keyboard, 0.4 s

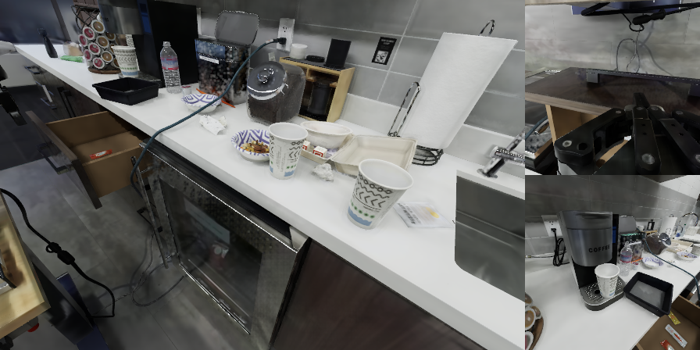R -699 316 609, 30 93 -19, -72 35 60, 0. Camera 313, 6 59 80, 100 -9 0

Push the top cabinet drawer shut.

> d5 f40 s3 k1 l2
